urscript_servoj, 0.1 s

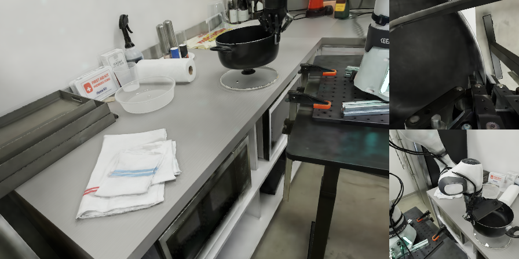R joints -17 5 -20 -156 7 162 -117, 320 -253 177, 2 -1 -100, -96 28 -2, 4. Camera 117 720 476, 45 -71 -55, -89 -43 -17
servoj([-0.3028, 0.0910, -0.3472, -2.7158, 0.1171, 2.8292, -2.0451])
rq_move(243)

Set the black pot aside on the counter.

servoj([-0.4573, 0.1996, -0.3529, -2.5254, 0.2483, 2.7470, -2.3422])
rq_move(254)
